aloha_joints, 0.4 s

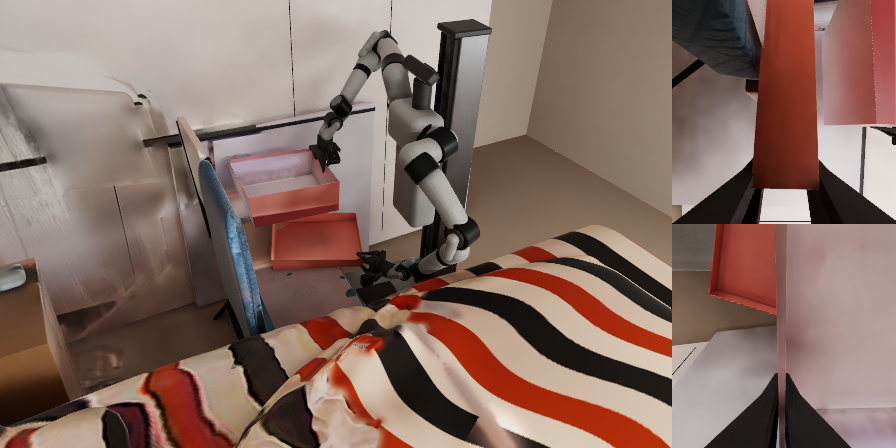R joints -75 102 -99 -143 -9 30 -51, 222 -270 244, 5 0 -100, 100 2 5, 3. L joints 10 54 -66 -94 96 -10 -51, 184 4 21, 56 -83 -1, 1 0 100, 29. Camera 832 1563 1320, -28 -78 -56, -94 34 0
[0.182, 0.940, -1.146, -1.646, 1.677, -0.178, -0.890, 0.32, -1.302, 1.782, -1.730, -2.495, -0.153, 0.528, -0.883, 0.04]

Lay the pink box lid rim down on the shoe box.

[0.179, 1.069, -1.208, -1.828, 1.699, -0.283, -0.833, 0.00, -1.302, 1.782, -1.731, -2.495, -0.153, 0.528, -0.883, 0.00]
